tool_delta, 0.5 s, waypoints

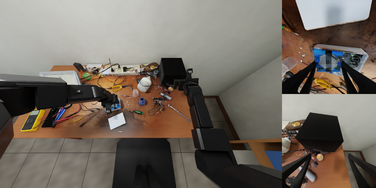R 293 502 395, 8 53 85, 99 -13 -2, 99. L -208 635 277, 20 98 7, -95 21 -23, 66. Base. Camera 668, 0 87 50, 100 0 0

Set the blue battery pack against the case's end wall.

L500497501500501500489 B500500500
